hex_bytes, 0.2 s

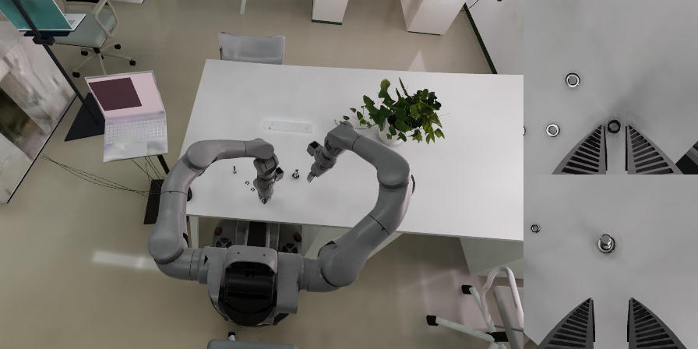R 278 1164 683, -8 99 11, 81 -1 59, 43. L 42 1266 613, -1 100 0, 59 0 -80, 25. Camera 1293, 2 86 51, 100 -3 0

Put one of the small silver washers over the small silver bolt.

800800800800800800A3C80480080C800800800C9C
